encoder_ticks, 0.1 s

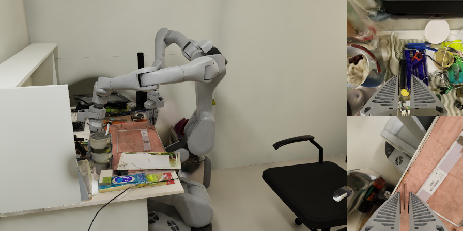R joints 48 -60 -163 -153 5 -43 48, 32 -241 43, 5 -7 -100, 80 61 0, 20. L joints -6 32 106 -75 -154 33 59, 380 133 62, 27 1 -96, 12 -99 2, 30. Base. Camera 59 1697 805, -8 -94 -34, -100 9 0
2593,1366,189,309,2103,1561,2592,20,1977,2417,3251,1194,293,2421,2718,30,0,0,2048

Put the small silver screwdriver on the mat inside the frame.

2593,1364,189,308,2099,1561,2593,22,1949,2390,3312,1219,267,2419,2689,31,0,0,2048
